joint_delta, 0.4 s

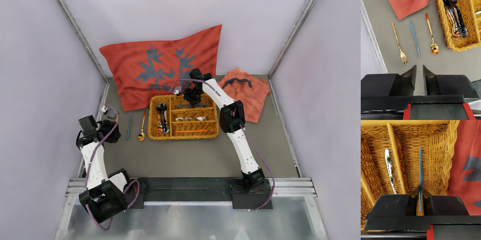R joints 26 148 141 -66 -23 -62, 478 -34 50, 5 47 -88, 100 0 6, 5. L joints 27 54 41 -41 28 33, 235 355 137, 68 -18 -71, -25 -97 1, 18. Camera -165 -2 963, 50 4 -86, 0 -100 -4

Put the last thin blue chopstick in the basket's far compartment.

R500494458529485487495 L500500500500500500499
